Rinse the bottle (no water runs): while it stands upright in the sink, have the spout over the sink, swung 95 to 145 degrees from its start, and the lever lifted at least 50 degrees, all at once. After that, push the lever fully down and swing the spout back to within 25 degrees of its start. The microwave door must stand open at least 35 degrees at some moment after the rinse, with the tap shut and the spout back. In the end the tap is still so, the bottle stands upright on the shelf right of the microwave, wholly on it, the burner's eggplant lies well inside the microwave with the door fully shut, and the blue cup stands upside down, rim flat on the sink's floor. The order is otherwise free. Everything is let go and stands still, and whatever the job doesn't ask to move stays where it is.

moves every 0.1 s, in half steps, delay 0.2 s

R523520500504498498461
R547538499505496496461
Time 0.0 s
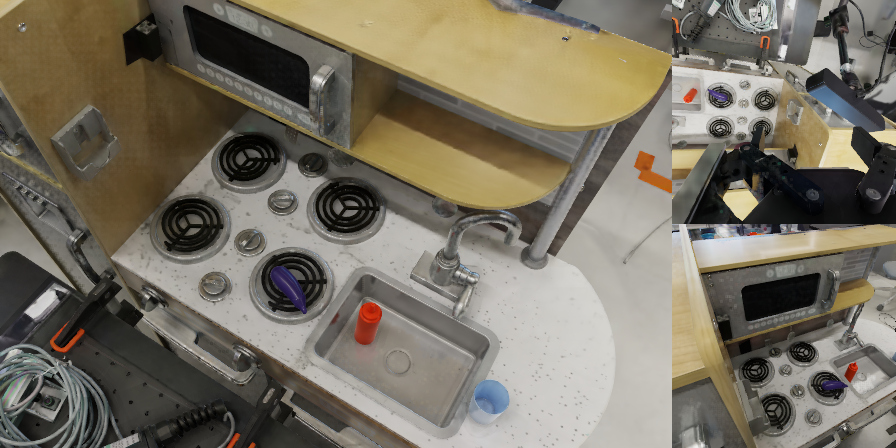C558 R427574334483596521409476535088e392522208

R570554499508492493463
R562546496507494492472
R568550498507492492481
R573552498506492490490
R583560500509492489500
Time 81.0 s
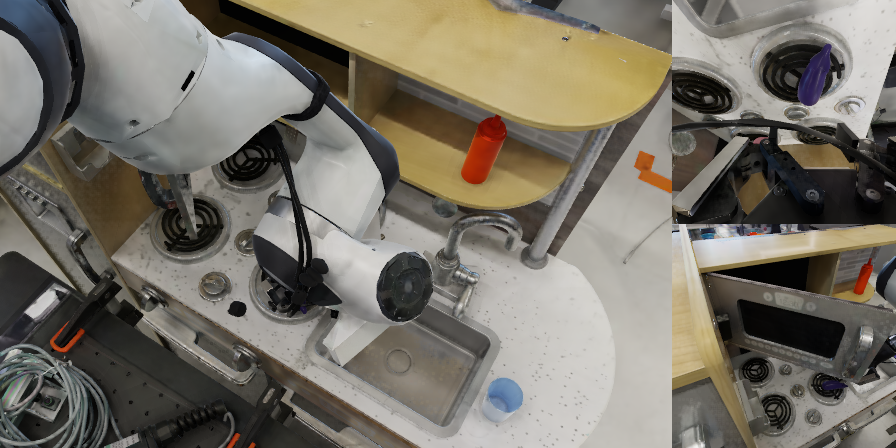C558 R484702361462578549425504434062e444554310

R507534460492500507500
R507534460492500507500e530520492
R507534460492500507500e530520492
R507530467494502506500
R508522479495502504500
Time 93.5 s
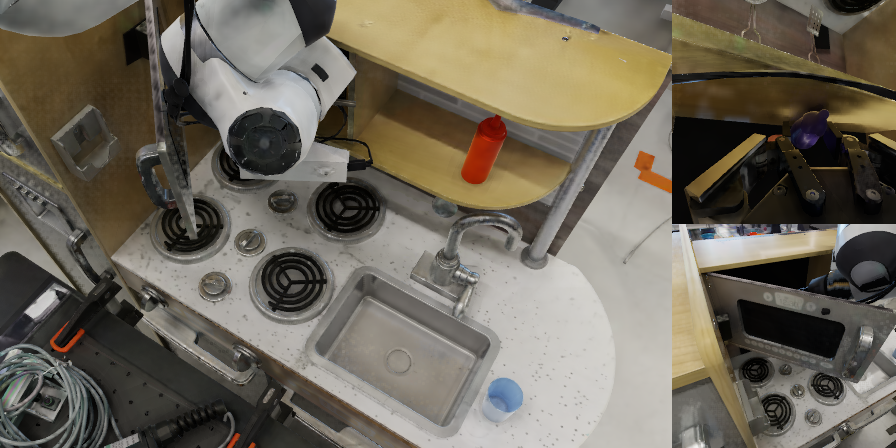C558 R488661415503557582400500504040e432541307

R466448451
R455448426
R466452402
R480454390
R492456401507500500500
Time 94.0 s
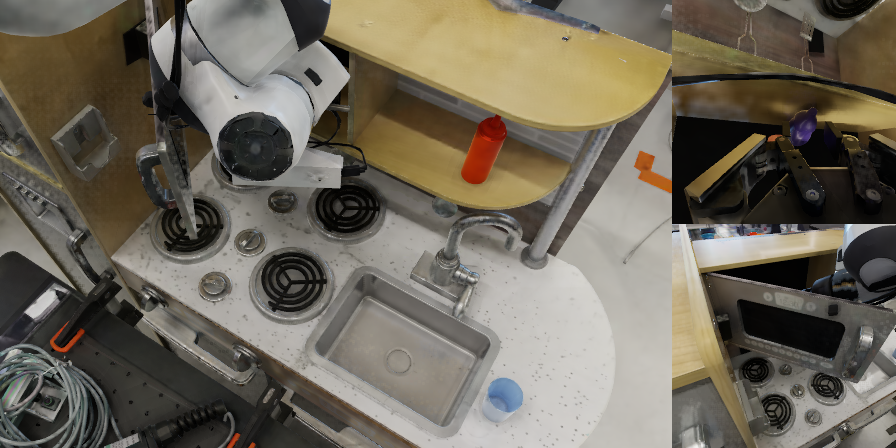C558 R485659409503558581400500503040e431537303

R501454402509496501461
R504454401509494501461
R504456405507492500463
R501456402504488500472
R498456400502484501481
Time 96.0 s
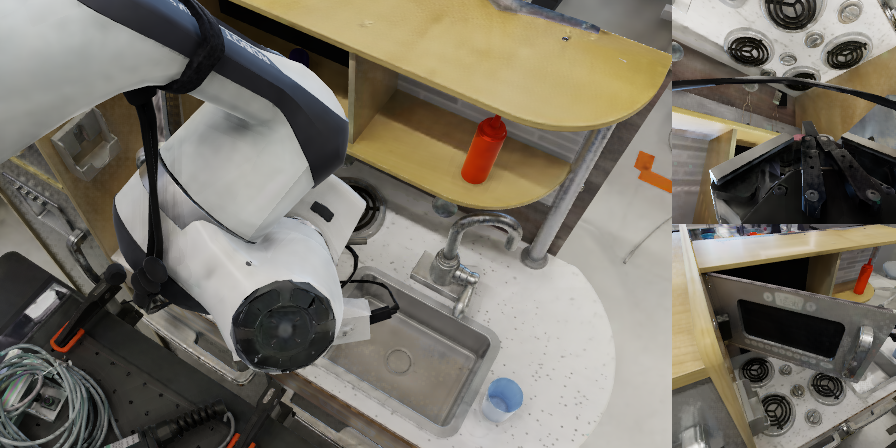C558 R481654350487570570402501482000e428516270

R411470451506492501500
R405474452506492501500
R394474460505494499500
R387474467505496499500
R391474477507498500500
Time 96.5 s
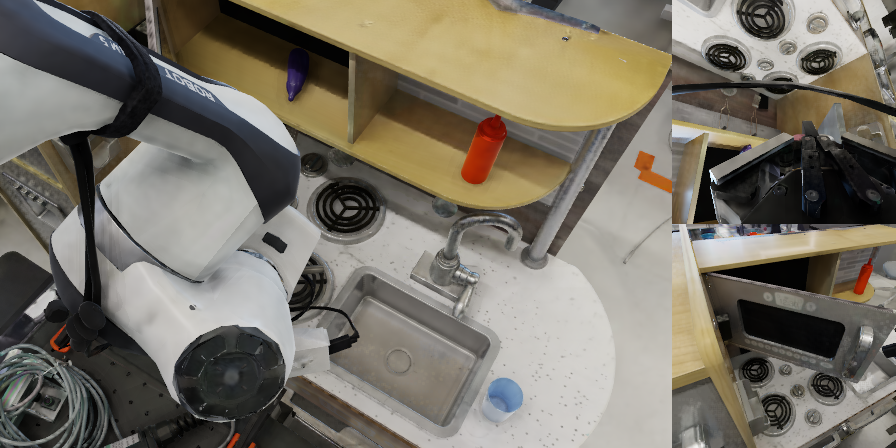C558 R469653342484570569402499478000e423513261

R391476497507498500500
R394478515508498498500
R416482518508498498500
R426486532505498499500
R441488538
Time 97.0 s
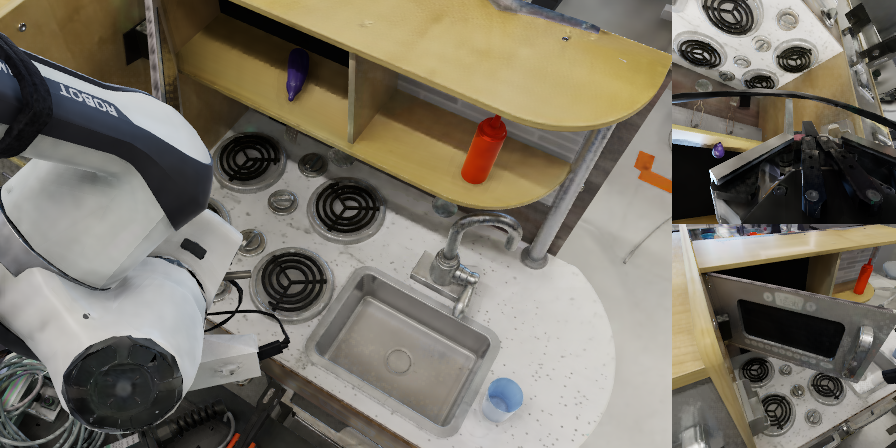C558 R452652342483570570403499477000e418511255

R448488542
R465488533
R475490532
R481494528
R481496528
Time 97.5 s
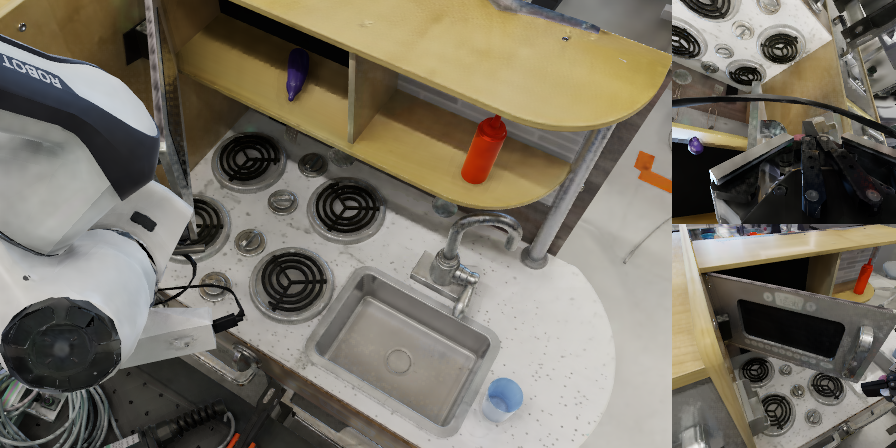C558 R443651348482569570403499476000e416511256

R482498527
R483500525
R486502524
R487502523
R487502523
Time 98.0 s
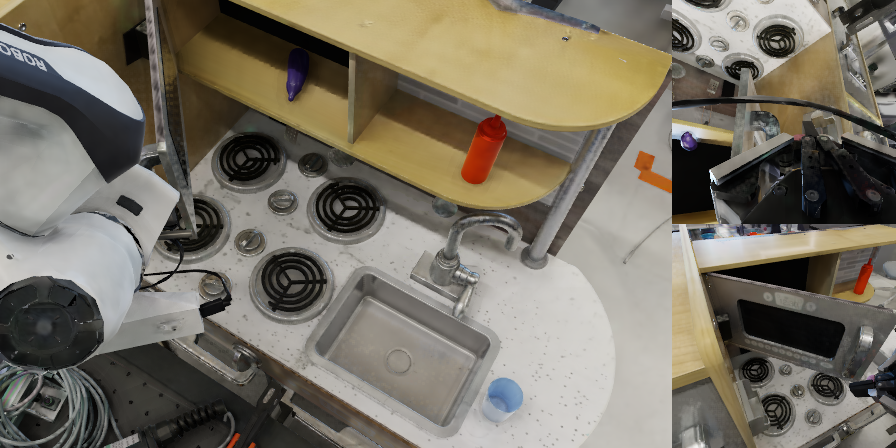C558 R440651352482569570403499477000e415511257

R489500519
R494500515
R496500511
R498498508
R498498508
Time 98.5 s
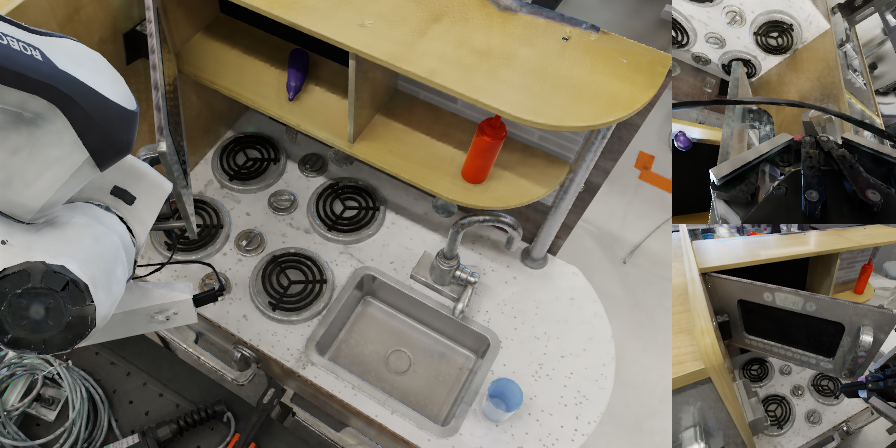C558 R439651354482569570403499477000e415512259

R498498508
R499498506
hold
hold
hold
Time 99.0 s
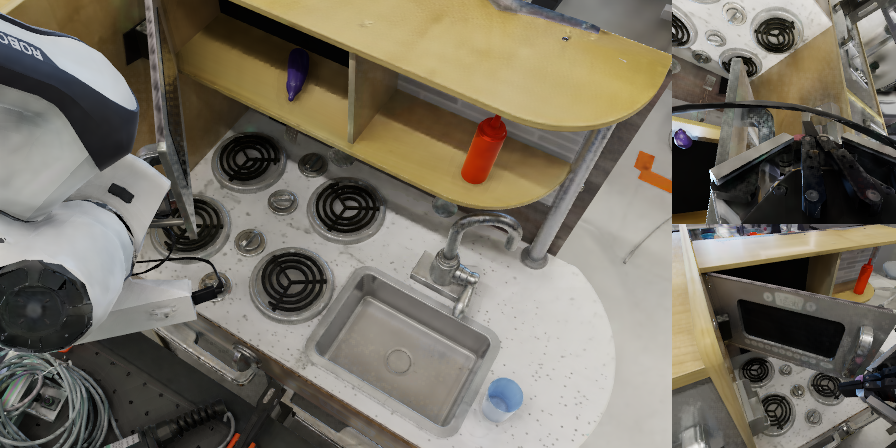C558 R439651355483568571403500477000e415512260

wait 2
R529500503
R558500508
R580502509500502500500
R598502515
R601504521
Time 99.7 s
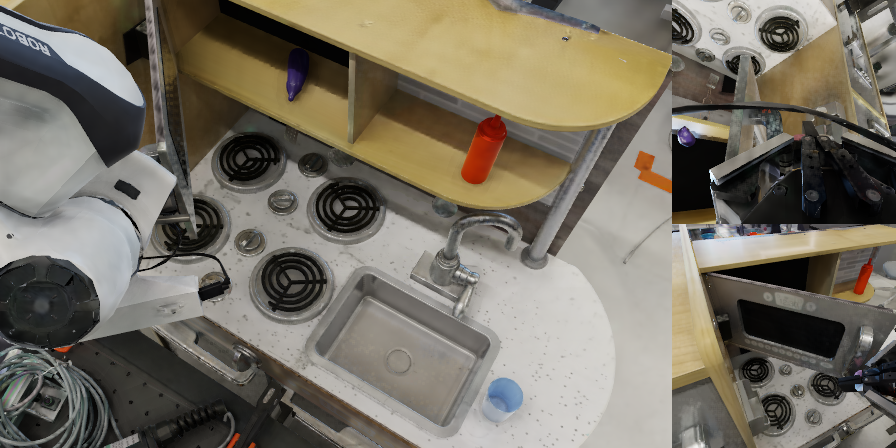C558 R444651356485569571403502477000e416512261

R594504524501502505500
R590504531502502508500
R588504535502502508500
R585504537502502508500
R584504542500500507500
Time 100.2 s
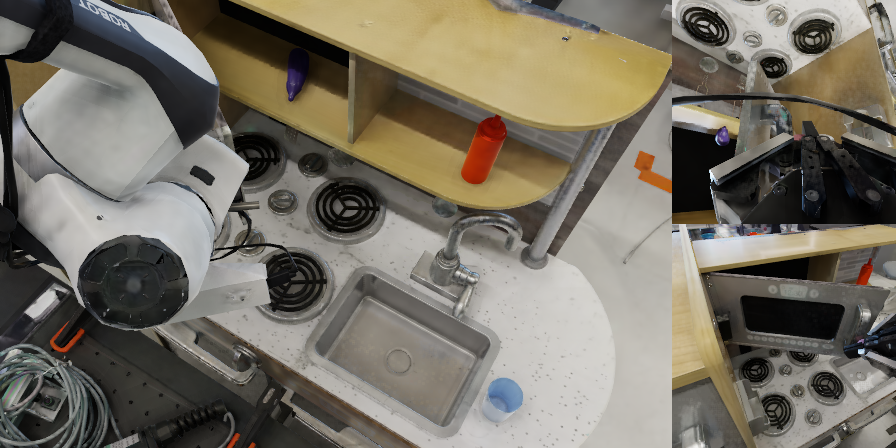C558 R461651360488569571402504479000e421514268

R583504548499500509500
R580504549499500509500
R579506555501500510500
R575506555501500510500
R565506547500500507500
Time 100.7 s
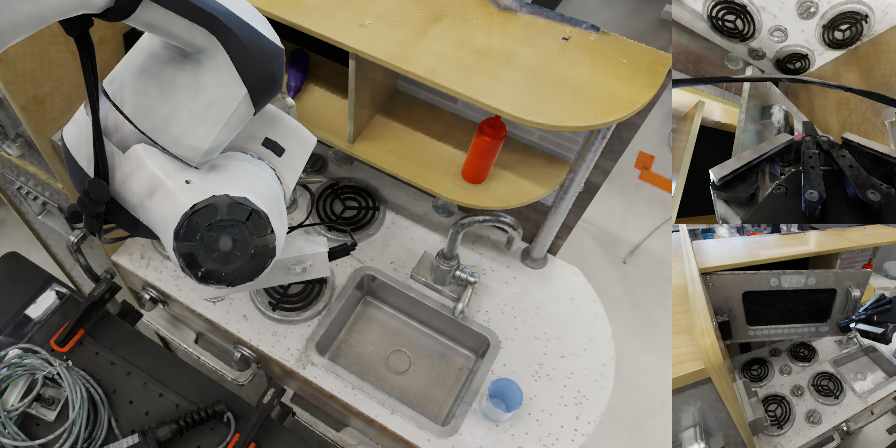C558 R476650369489569572402504481000e426518276

R557506542500500507500
R546504536499500509500
R538502531499498509500
R530500520499498509500
R526498515502498508500
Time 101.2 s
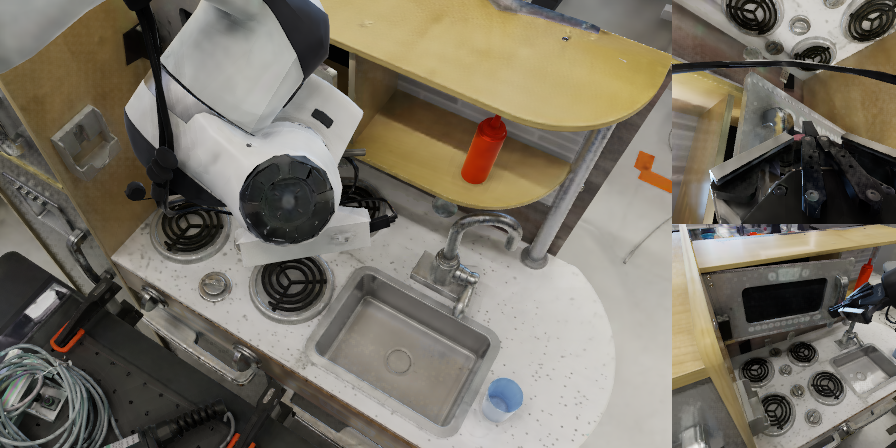C558 R486651378490569572402504482000e429522284

R521498512502498508500
R520496509502498508500
R518496508501498510500
R518494508499498509500
R518494508499498509500
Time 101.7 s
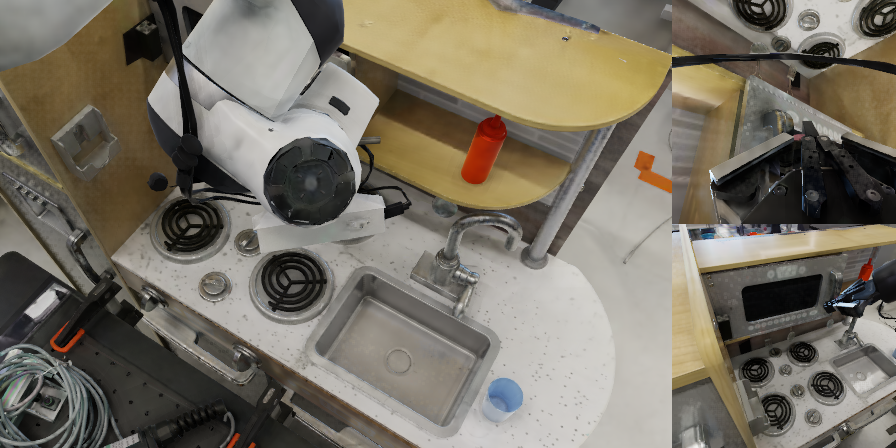C558 R489652382490569572402504483000e431524287

R515494506500498507500
R512496500500498507500
R511494497500500507500
R511494497500500507500
R511494497500500507500
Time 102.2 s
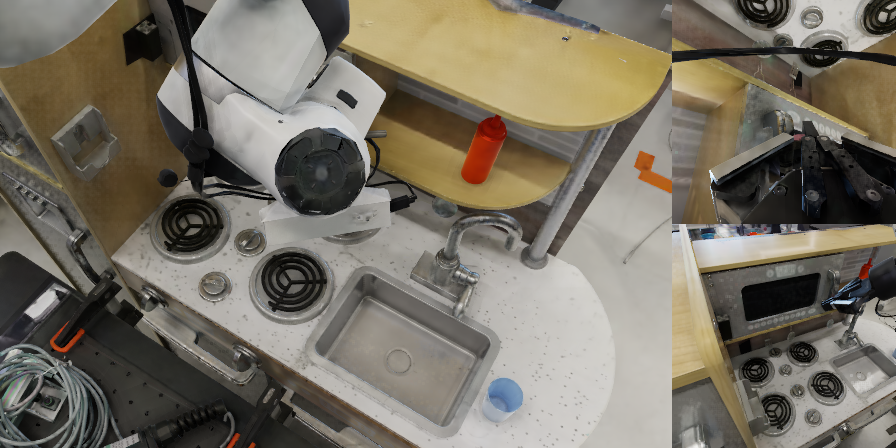C558 R490652383489569572402503482000e431525288

R511494497500500507500
R511494497501500505500
R513494498
R513494498
R513494498
R513494498
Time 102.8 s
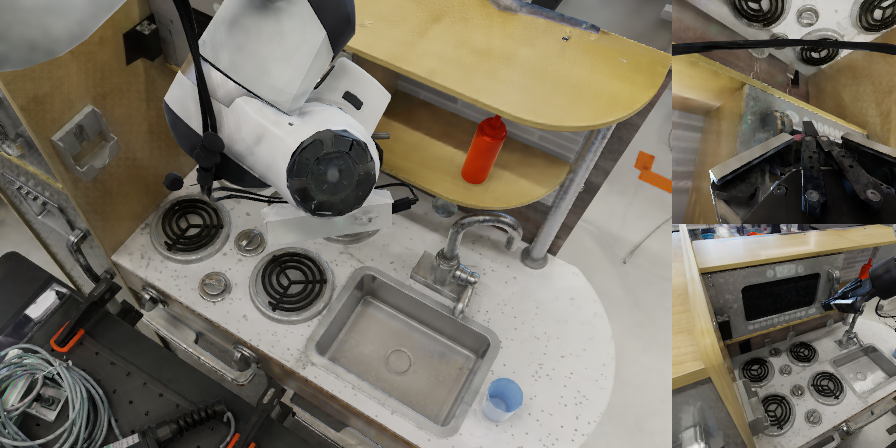C558 R490652383486568572402500482000e432526288

R513494498
R513494498
R507494467
R503492439
R498492411
R513494392504502498500
R523494388508500498500
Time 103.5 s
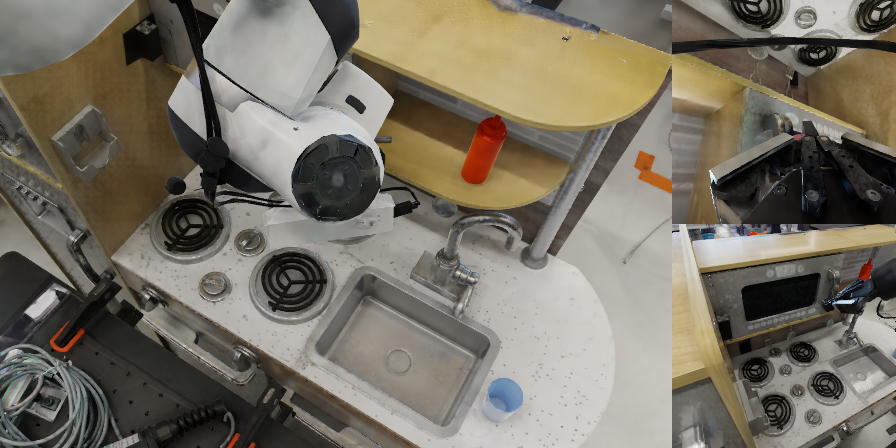C558 R491653380486569571402499482000e433525287

R519496395512498500500
R517502406511498502500
R517506418511496502500
R520508426512496500500
R527514430512496500540
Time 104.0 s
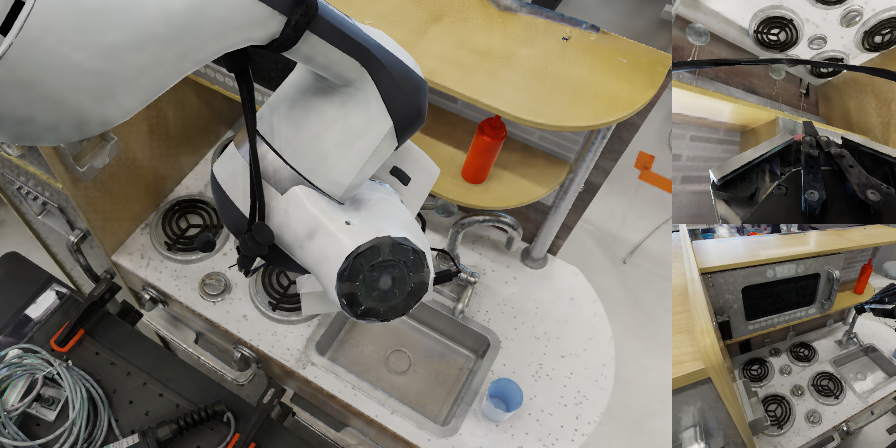C558 R503654362489566575401499487000e437524282

R530520432512496500540
R533526434510496499540
R540526438510498499540
R545526443510498499540
R548524445512498500540
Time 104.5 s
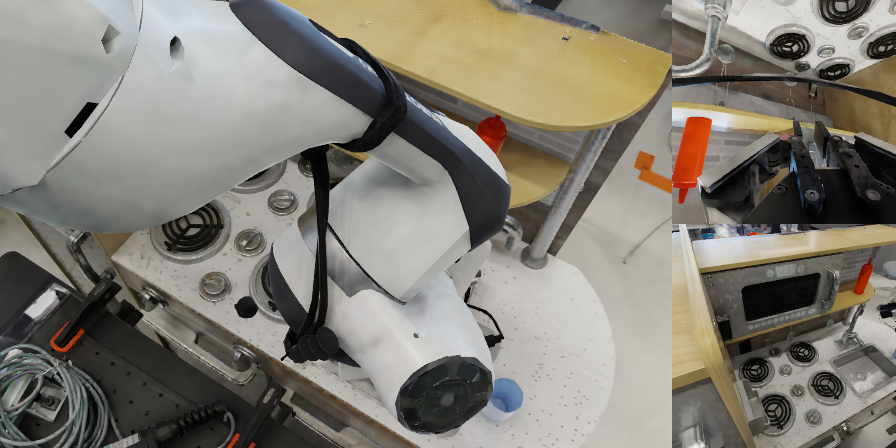C558 R513656347490561579401499489028e444527280

R549528447513498498539
R552530447513496498530
R552532449511496497522
R552540454510496499513
R551546456508496498505
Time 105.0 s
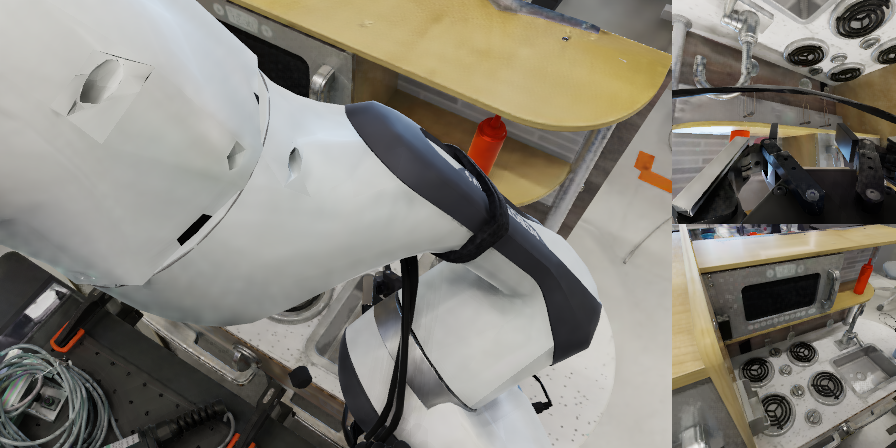C558 R526660334492555583400499491070e454533279

R549552459508496498500
R547560462508496498500
R545566466508496498500
R545570470506496497500
R542578476507496495500
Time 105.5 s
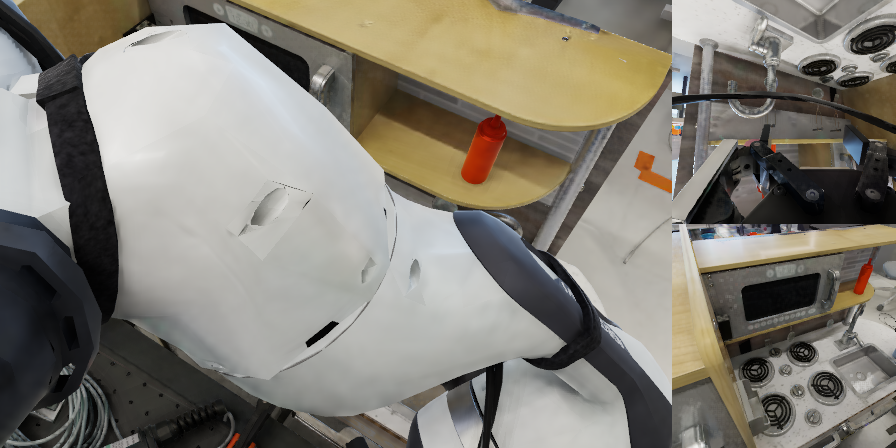C558 R537668323493552585400498493075e465543279

R539582483506496494500
R539584488507496495500
R542584492507496495500
R543584493508498493500
R544578495508498493500
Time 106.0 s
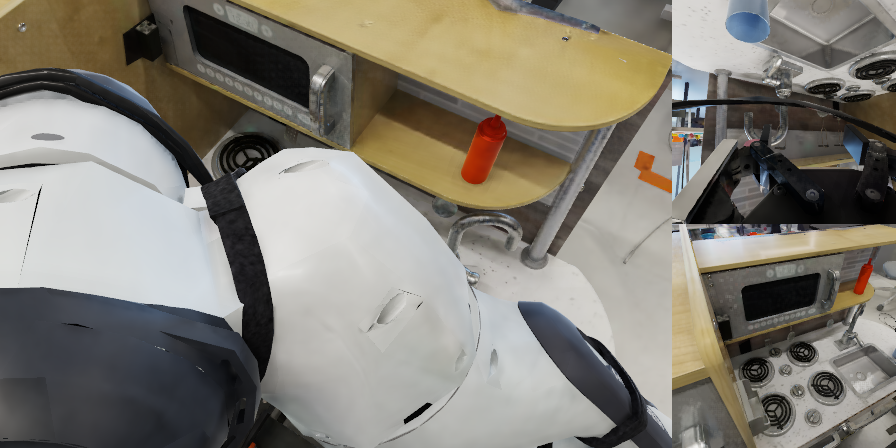C558 R545685314491553584400497491075e476559277

R535556504508500493500
R533546507508500493500
R529536510508500493500
R528530511508500493500
R525526512508502493500
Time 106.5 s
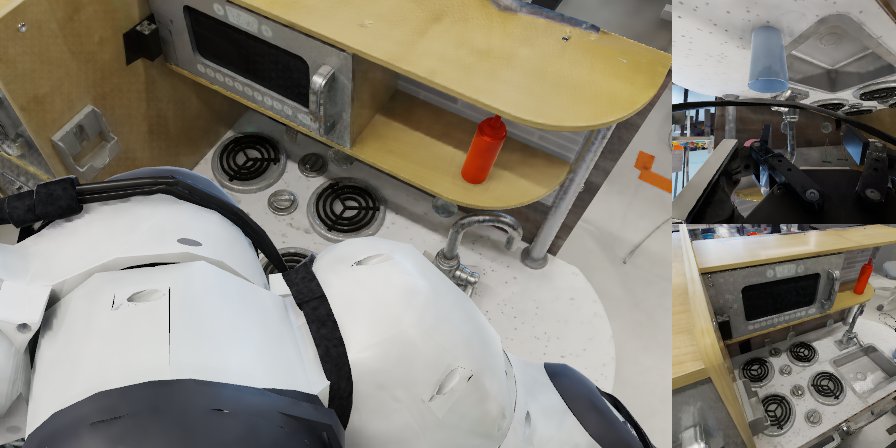C558 R549696310490553584401496490075e481570275

R523520513508502493500
R522516515508502493500
R519510515508502493500
R519508515508502493500
R518508517508502493500
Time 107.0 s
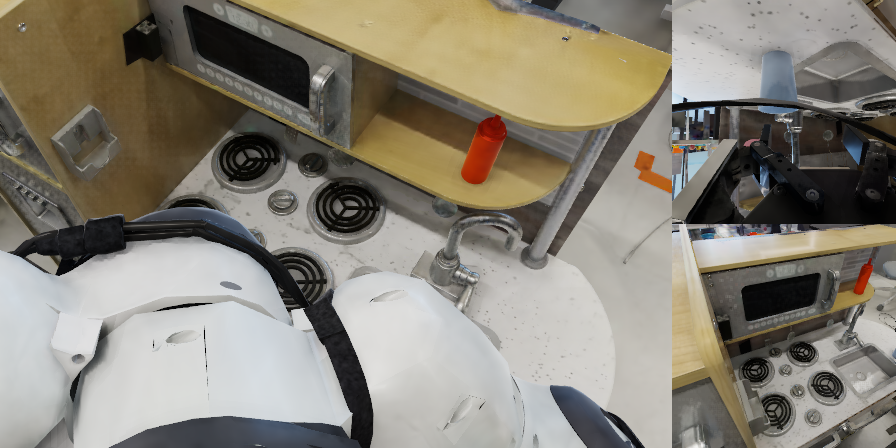C558 R552702309489553584401497489075e483576274

R518508517508504493500
R515502518508504493500
R512498519508504493500
R511492520508504493500
R510490522508504493500
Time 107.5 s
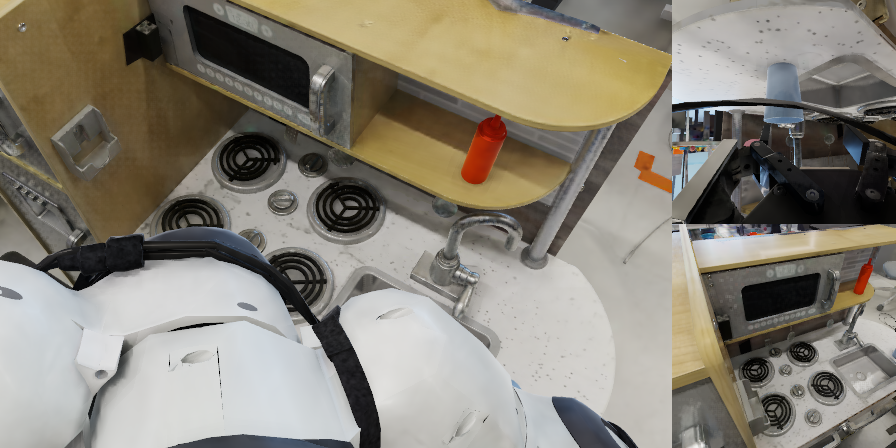C558 R553705308490553584401497489075e484579273

R510488522508502493500
R509488521508502493500
R506492517507502495500
R504494509505502496500
R501498503
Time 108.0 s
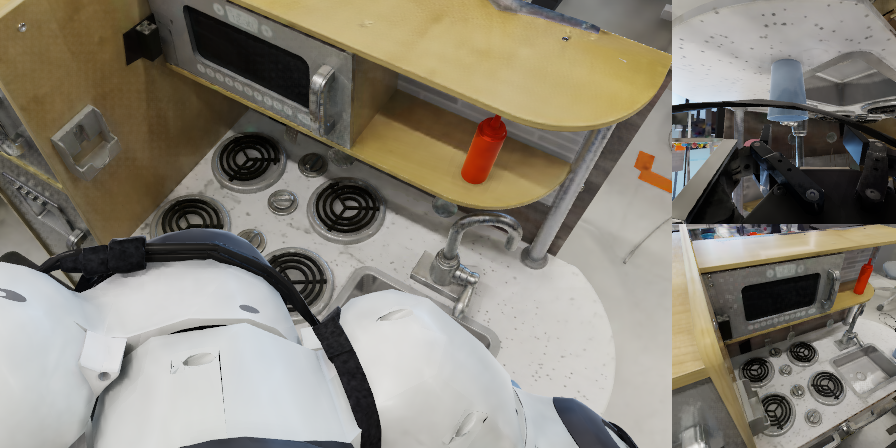C558 R554704310491551586400499490075e484580273

hold
hold
hold
hold
hold
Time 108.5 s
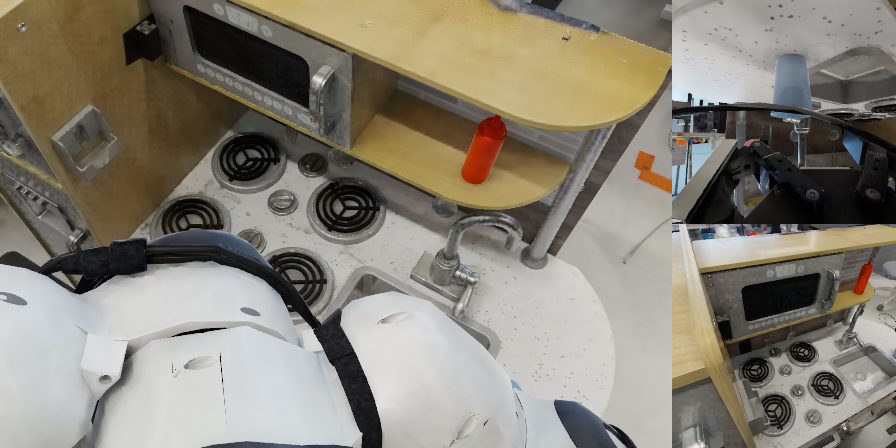C558 R555704310492550586400501491075e485581273

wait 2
R514512512
R530526524
R530548529
R526570527
R519574523
R519568520
R521552516
R523536513
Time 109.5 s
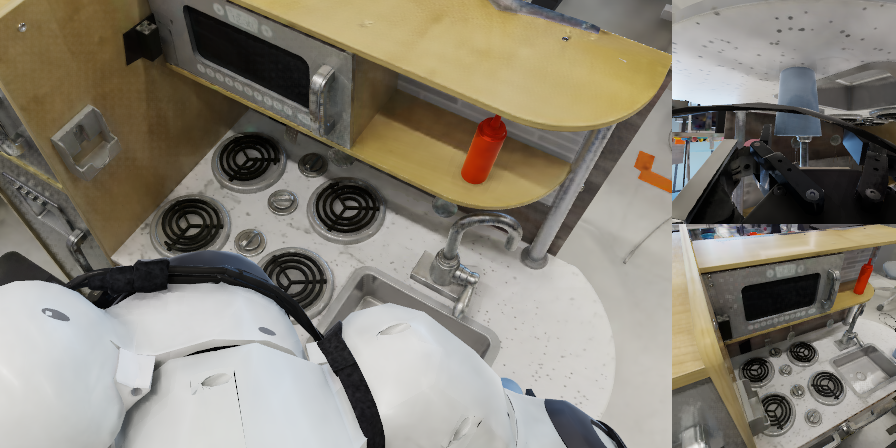C558 R555712315492548587401501490075e485588273

R525524510
R524516507495502501500
R521512503495504501500
R521512500495504501500
R518512501494504503460
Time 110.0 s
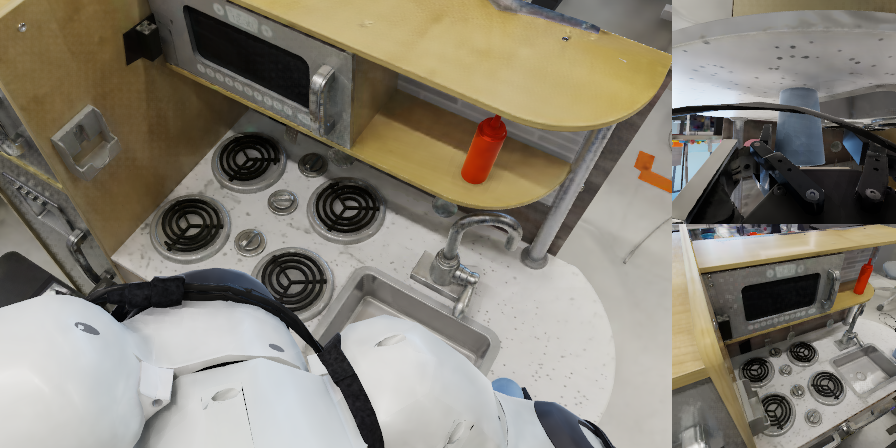C558 R556715317491548587401501489075e485592273

R518512501495504504460
R515510502496502502460
R511508502497500501460
R504506500497500501460
R500502500499500502460
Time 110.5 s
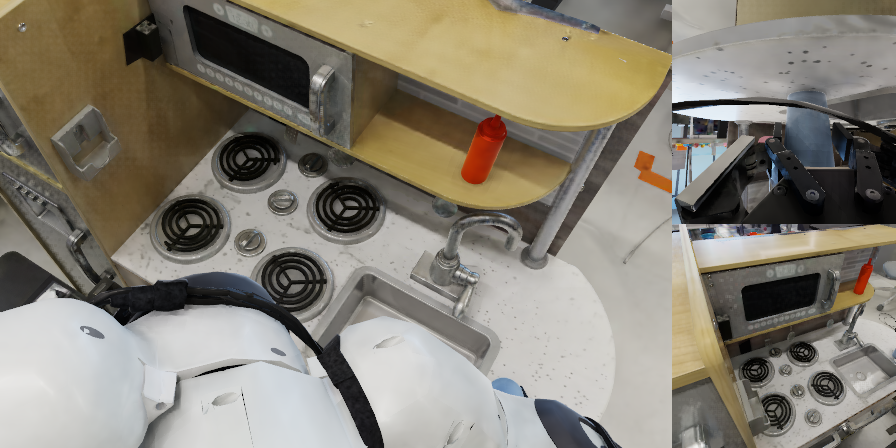C558 R558716317492550587400500491046e485593273

R497472498500498500460
R495442497500498500460
R495442497500498500460
R491446495
R483460493
